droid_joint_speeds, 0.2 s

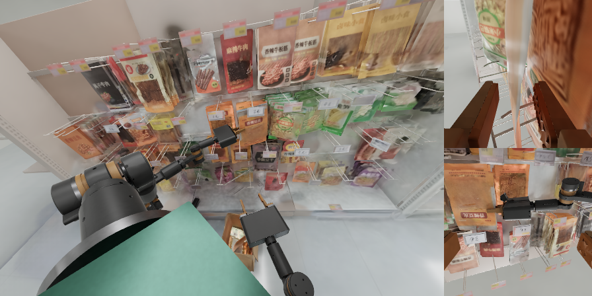R joints 111 -126 43 59 76 -9 -93, 378 271 799, 45 89 5, -89 45 -1, 72. L joints -94 -57 87 -94 38 -27 109, 630 538 906, 90 -42 10, 42 91 1, 20. Base. Head 49 43. Camera 126 40 1356, 45 64 -62, 73 -66 -16

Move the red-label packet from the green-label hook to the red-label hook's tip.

[0.00, 0.00, 0.00, 0.00, 0.00, 0.00, 0.00, 0.00, -0.02, 0.00, 0.02, 0.01, 0.00, 0.01, 0.00, 0.82, 0.000, 0.000, 0.00, 0.00, 0.00]
